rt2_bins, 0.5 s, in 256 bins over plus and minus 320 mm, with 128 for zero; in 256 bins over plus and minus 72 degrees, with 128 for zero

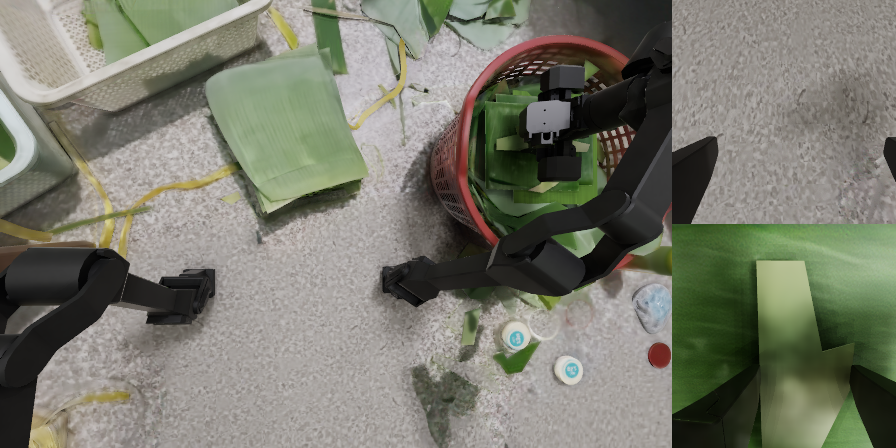R 301 -436 192, 6 -3 -100, 100 1 6, 44. L -346 237 297, -77 1 -64, 2 100 0, 86. Camera 125 -5 673, 2 -12 -99, 0 -99 12

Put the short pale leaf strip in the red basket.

0 128 128 128 128 128 128 85 128 128 128 128 128 128 0
